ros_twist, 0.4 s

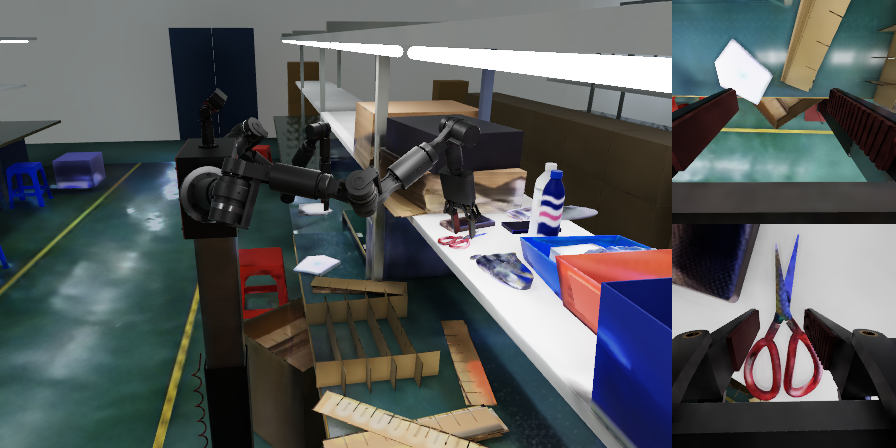R 717 -316 538, 29 21 -94, 56 -83 -1, 48. L 374 473 376, 0 3 -100, 1 -100 -3, 86. Camera 125 -1705 1094, 13 93 -34, 99 -14 0

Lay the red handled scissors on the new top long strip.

right_twist: {linear: {x: 0.007, y: 0.003, z: -0.004}, angular: {x: 0.00, y: 0.00, z: 0.00}}
right_gripper: {position: 0.049}
left_twist: {linear: {x: 0.000, y: 0.000, z: 0.000}, angular: {x: 0.00, y: 0.00, z: 0.00}}
left_gripper: {position: 0.086}
